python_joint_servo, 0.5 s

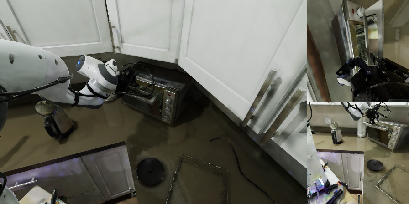R joints -12 2 12 -121 -60 163 -17, 696 2 278, 71 -26 -66, -62 22 -75, 40. Camera 78 -391 726, 72 32 -61, 40 -91 0
arm.servo_j([-0.211, 0.038, 0.210, -2.120, -1.055, 2.846, -0.294])
arm.gripper.move(0.040)

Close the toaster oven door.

arm.servo_j([-0.233, 0.207, 0.238, -1.906, -0.799, 2.809, -0.604])
